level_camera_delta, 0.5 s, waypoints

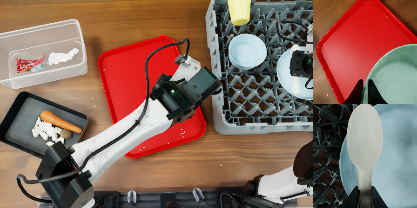R 409 719 338, 4 95 31, 99 0 -14, 13. L 24 696 282, -14 77 62, 86 40 -31, 7. Camera 891, -1 95 30, 100 1 0

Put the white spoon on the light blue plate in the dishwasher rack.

R554550503500515501487 L669495516485520454493
